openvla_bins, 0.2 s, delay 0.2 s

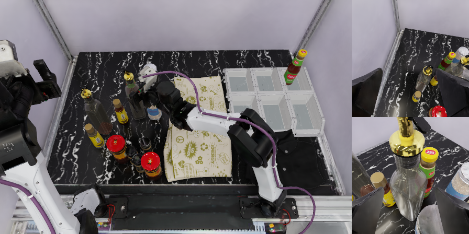R -147 -97 946, -77 -47 44, 63 -67 38, 83. L -361 -98 637, -20 -72 66, 98 -20 8, 86. Camera 953, -2 -51 -86

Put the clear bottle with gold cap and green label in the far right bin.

124 127 134 128 128 128 246 128 128 128 128 128 128 255
